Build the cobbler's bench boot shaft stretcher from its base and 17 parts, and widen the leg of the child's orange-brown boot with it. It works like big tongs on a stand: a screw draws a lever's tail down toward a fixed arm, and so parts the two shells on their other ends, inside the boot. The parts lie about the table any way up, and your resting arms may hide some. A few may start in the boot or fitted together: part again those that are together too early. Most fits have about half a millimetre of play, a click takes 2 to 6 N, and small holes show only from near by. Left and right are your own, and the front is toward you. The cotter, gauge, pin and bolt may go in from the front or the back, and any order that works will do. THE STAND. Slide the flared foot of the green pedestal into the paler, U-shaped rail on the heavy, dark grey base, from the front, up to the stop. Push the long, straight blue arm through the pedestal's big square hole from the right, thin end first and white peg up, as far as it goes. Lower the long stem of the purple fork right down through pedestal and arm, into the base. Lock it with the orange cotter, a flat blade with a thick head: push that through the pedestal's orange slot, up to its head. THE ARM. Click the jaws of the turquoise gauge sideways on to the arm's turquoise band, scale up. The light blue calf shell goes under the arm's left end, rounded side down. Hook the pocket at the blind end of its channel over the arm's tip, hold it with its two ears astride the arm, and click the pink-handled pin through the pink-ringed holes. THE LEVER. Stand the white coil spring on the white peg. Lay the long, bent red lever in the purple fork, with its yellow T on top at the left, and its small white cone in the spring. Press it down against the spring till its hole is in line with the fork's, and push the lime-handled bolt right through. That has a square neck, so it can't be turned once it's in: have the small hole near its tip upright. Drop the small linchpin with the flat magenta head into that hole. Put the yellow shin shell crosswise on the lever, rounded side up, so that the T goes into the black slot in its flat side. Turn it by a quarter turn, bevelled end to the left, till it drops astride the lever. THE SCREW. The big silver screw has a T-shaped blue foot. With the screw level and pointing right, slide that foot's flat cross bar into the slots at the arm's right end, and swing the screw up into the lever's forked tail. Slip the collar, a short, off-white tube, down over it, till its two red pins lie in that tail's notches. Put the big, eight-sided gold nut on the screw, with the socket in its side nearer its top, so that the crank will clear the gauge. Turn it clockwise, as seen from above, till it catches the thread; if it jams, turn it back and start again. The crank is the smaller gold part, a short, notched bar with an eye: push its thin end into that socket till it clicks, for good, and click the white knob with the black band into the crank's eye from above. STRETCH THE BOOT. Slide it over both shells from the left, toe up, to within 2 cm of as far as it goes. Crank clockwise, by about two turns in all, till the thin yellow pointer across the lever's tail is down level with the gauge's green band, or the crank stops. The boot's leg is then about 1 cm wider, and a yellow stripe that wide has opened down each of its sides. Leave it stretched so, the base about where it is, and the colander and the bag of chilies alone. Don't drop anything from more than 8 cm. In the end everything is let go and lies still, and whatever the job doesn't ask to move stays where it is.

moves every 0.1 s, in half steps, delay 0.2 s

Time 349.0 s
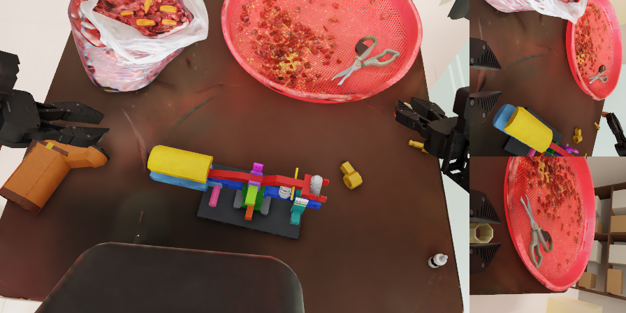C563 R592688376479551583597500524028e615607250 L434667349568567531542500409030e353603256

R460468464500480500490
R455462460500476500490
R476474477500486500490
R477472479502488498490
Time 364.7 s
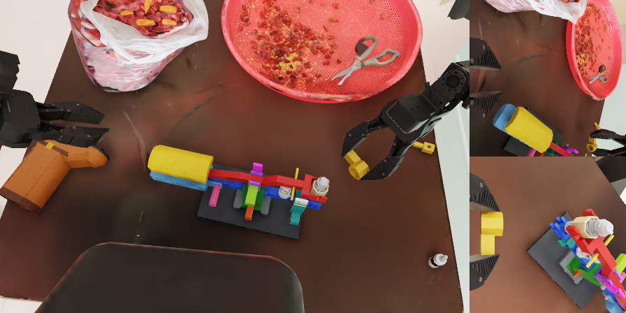C563 R559687338457588480443491582056e603608273 L434667349568567531542500409031e353603256

R489462492525474506490e515500477
R489470492526476508490
R491472491526476508490
R492476489525476506490
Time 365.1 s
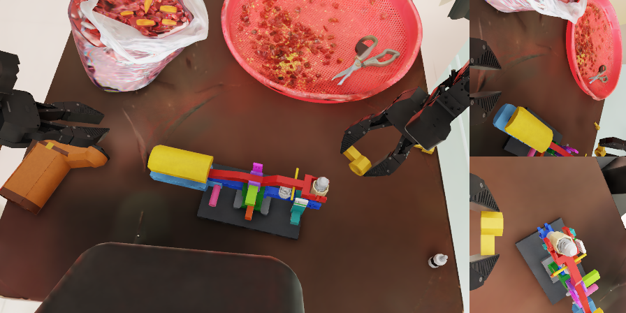C563 R555678335455589488430473566056e607606268 L434667349568567531542500409031e353603256

R491476491525474506490
R491478491525474506490
R491480493525476506490
R493480491526476508490
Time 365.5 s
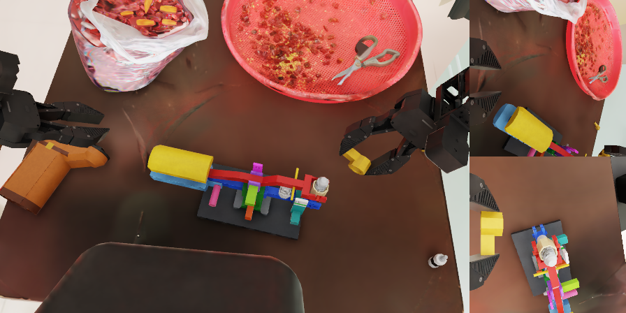C563 R554673333452588495422460548056e608605266 L434667349568567531542500409031e353603256

R493478491526476508490
R493480493523476506490
R491480493525476506490
R491482495525476506490
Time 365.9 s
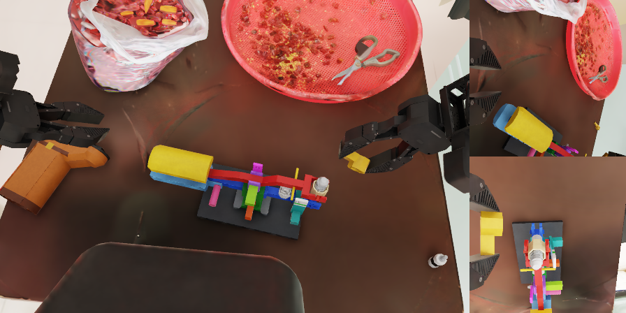C563 R551669332448585503417448521056e609604264 L434667349568567531542500409031e353603256

R491480493526474508490
R491480493526474508490
R489480494526476508490
R487480492526476508490
